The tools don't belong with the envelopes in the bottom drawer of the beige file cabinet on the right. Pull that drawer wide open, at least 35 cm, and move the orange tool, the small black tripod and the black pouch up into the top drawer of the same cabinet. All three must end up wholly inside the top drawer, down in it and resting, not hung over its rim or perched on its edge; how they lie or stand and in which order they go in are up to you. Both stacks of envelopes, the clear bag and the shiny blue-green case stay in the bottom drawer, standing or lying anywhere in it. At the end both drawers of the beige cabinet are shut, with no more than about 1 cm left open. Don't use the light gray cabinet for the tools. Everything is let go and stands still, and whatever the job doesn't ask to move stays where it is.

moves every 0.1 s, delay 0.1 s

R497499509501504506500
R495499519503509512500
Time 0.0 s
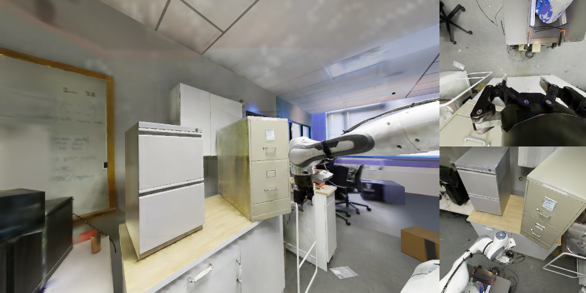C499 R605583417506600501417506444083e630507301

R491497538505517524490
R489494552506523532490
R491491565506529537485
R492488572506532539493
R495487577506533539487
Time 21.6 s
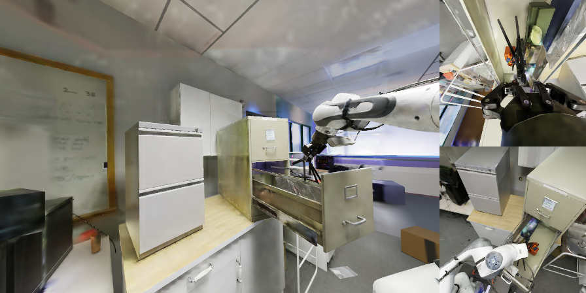C499 R624523443485580559405504470033e618508292

R502500501
hold
hold
hold
hold
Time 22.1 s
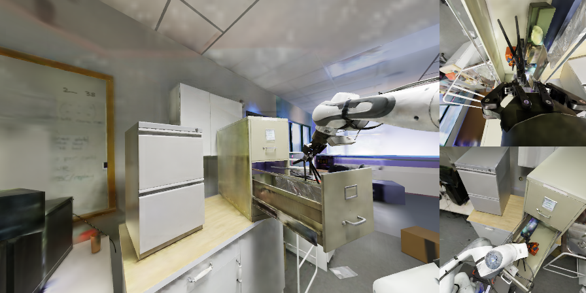C499 R625523443486580558404505471033e618508292

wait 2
R497485501504500501490
R493470502507501502490
R483448505512500505490
R473431506516500508490
R460422507520497510490
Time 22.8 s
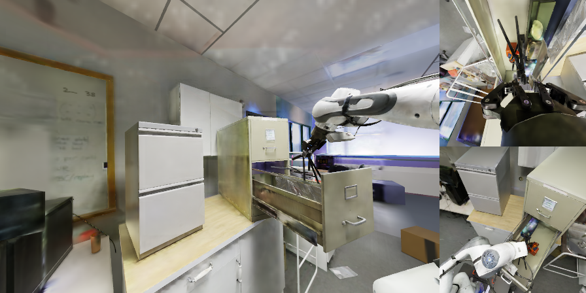C499 R623512444487575564404506473033e618508292

R451419508522494512490
R442423507522491511490
R437427506521489510490
R429436505519487509490
R423444503517485509490
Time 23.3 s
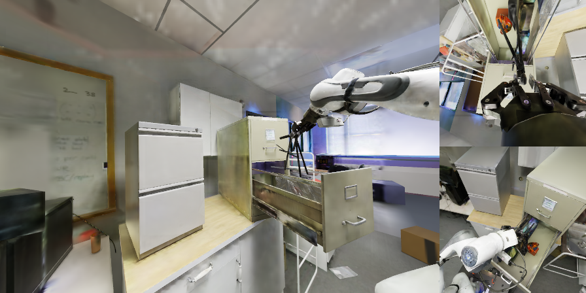C499 R605486446476557578406505467033e619508291

R416459501512482509490
R413472500508481508490
R411488499504479506490
R411498499502478504490
R412510498499478502490
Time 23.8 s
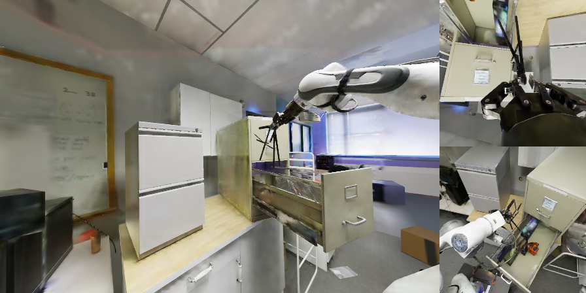C499 R574476443456548576414503449033e621507294

R414518496498478500490
R417527495496479498490
R419533492495479496490
R422538490494479494490e497493532
R423541488494479493490e495494534
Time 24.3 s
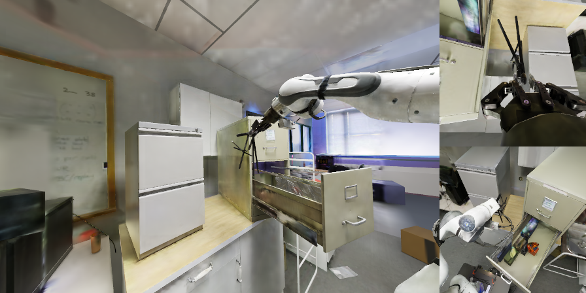C499 R542487441442555560429502430033e620505302

R425543487494478493490
R427545487494479492490
R429547487495479491490
R429548486495479491490
R430549485496479491490
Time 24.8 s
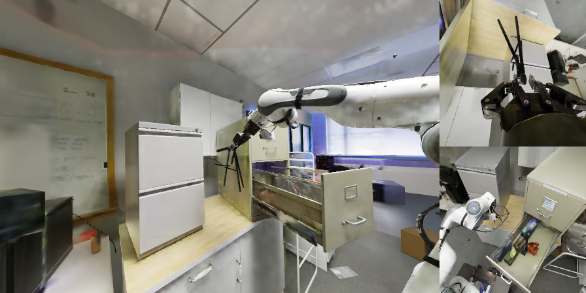C499 R515506435437567539448501415033e616503314

R431550485497478491490
R432551484498478491490
R432552484498478491490
R433553483499478492490
R433554483499478492490
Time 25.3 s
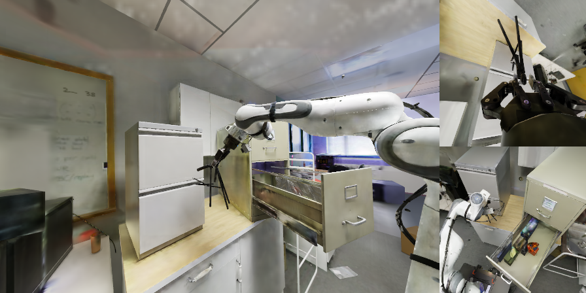C499 R490528428439577519470500404033e606504327

R434555483500478493490
R434556483501478493490
R435556483501478494490
R435557482502477494490
R436558483502478495490
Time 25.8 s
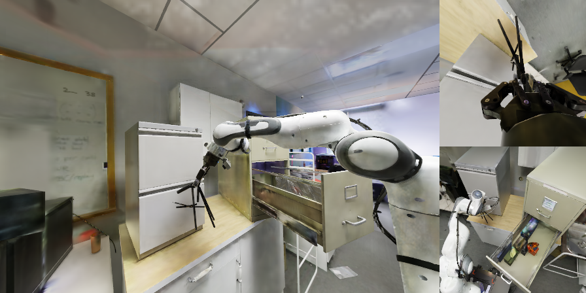C499 R466551421445583502495499400033e593509341

R437559484502479496490
R443555487502482498490
R449551489502484499490
R460540494502488500490
R467530497503492501490
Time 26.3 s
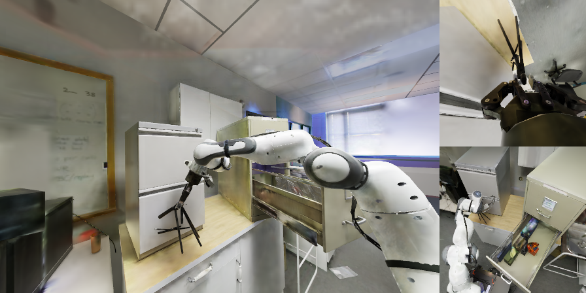C499 R447574415451586490516498401033e579518353

R477521499503495502490
R484515498503496502490
R489511497503496502490
R491509496504497502490
R492505496504497502490
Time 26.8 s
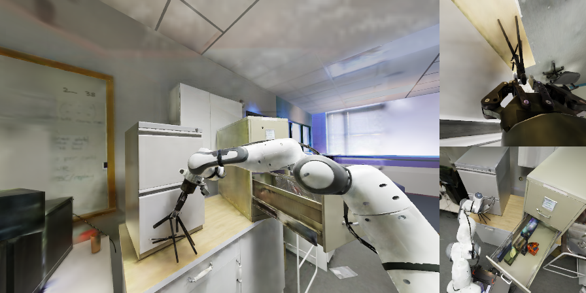C499 R442584416451586489519498402033e574523356

R493503495503497502490
R495502494503497501490
R495502494503497501490
R495502494503497501490
R495502494503497501490
R496502494503498501490
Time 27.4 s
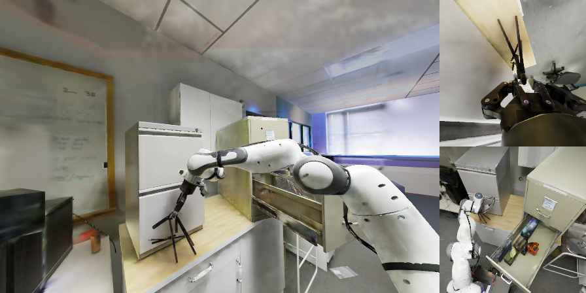C499 R441584416451586489520499402032e573524357

R498502496
R501501498
R504501500
R505501501
R505501501
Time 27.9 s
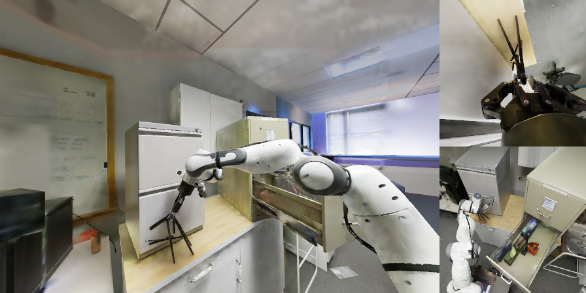C499 R439584414450586490522501402032e573524356

R505501500
R504501499
R503501499
R502501498
R501501498
